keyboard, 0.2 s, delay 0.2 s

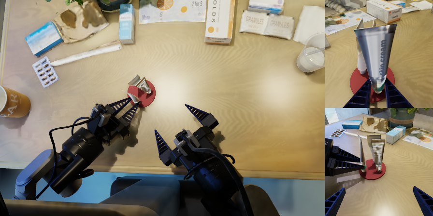R -75 742 68, -59 35 73, 77 0 64, 102. L -191 803 129, 62 34 71, 76 -2 -66, 23. Camera 846, -13 98 13, 99 13 0

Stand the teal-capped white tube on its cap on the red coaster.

L> s1 x2
